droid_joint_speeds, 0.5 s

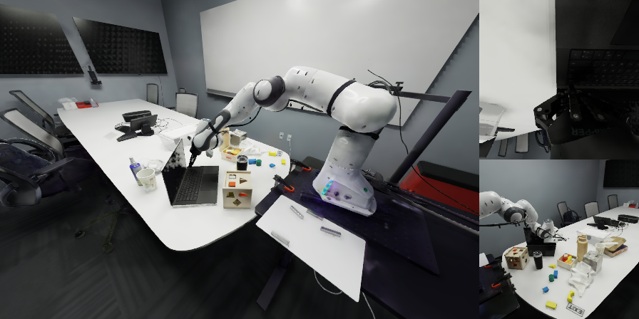R joints 1 76 18 -70 -6 164 -41, 766 230 47, 30 31 -90, -73 68 -1, 0. Camera 1 611 610, 55 -64 -54, -75 -66 3

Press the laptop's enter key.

[-0.01, 0.04, 0.00, 0.00, 0.01, 0.02, -0.03, 1.00]
